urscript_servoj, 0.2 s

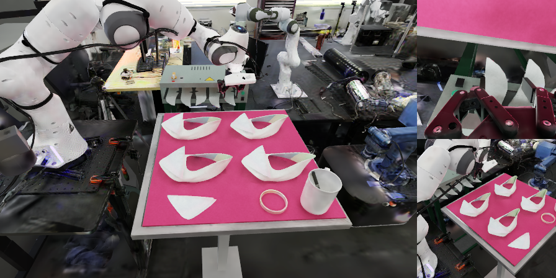R joints 8 56 23 -75 -7 132 -74, 675 363 75, -2 25 -97, -99 -15 -1, 61. Camera 531 -680 632, 2 78 -63, 100 -4 0
servoj([0.1398, 0.9759, 0.4078, -1.3148, -0.1136, 2.3038, -1.2942])
rq_move(78)

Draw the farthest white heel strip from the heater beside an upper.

servoj([0.1506, 1.0133, 0.4006, -1.2930, -0.1251, 2.3492, -1.2893])
